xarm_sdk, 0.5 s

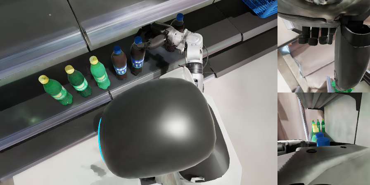R 49 -428 235, 99 11 0, 11 -99 -5, 28, tips -44 81 193, -45 124 200, -40 77 130, -64 82 125, -80 90 121. L 310 195 156, 84 -52 -15, 54 81 24, 104, tips 6 43 197, 11 170 209, 21 89 128, 40 92 130, 61 100 128. Camera 114 28 785, -6 -38 -92, -99 14 0
right.set_servo_cartesian([49.3, -428.4, 235.0, -85.9, -87.4, -87.5])
right.set_gripper_position(229)
right.move_thumb(-43.6, 80.9, 192.9)
right.move_index(-44.6, 124.2, 200.3)
right.move_middle(-39.8, 76.9, 129.6)
right.move_ring(-63.9, 81.9, 124.5)
right.move_little(-80.4, 89.7, 121.1)
left.set_servo_cartesian([309.6, 194.8, 156.4, 122.2, 73.5, 89.6])
left.set_gripper_position(850)
left.move_thumb(5.7, 43.5, 197.1)
left.move_index(10.7, 169.7, 208.8)
left.move_middle(21.1, 89.2, 127.5)
left.move_ring(39.8, 91.9, 129.5)
left.move_little(61.0, 99.7, 128.4)

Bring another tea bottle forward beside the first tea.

right.set_servo_cartesian([44.6, -430.7, 243.5, -63.2, -88.8, -111.2])
right.set_gripper_position(79)
right.move_thumb(-43.6, 80.6, 193.1)
left.set_servo_cartesian([309.6, 194.8, 156.5, 122.1, 73.5, 89.6])
